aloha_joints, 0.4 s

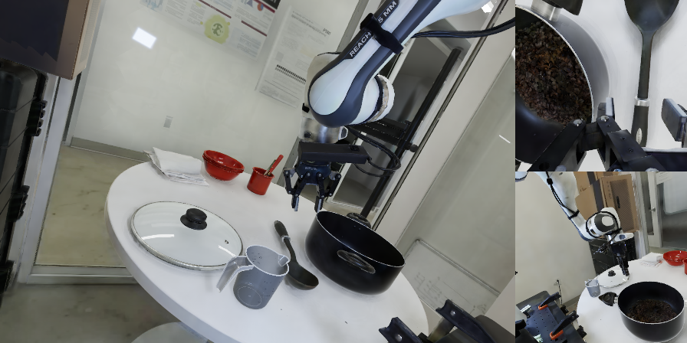R joints 19 35 -21 -122 -8 147 37, 531 -76 139, -13 -27 -95, 48 82 -30, 46. Camera 126 463 338, 73 -64 -24, -53 -76 38
[0.324, 0.604, -0.372, -2.133, -0.135, 2.570, 0.653, 0.54]

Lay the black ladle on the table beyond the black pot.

[0.232, 0.842, -0.321, -1.767, -0.080, 2.420, 0.600, 0.54]
